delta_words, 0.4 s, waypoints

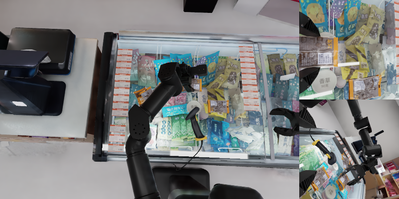R 550 886 124, -97 19 12, 19 45 87, 86. L 239 1042 353, 49 87 -2, -5 0 -100, 66. Camera 1078, 0 97 24, 100 0 0

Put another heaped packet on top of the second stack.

R right 0 tipaway 0 close 1 L right 2 down 10 tipaway 0 close 10
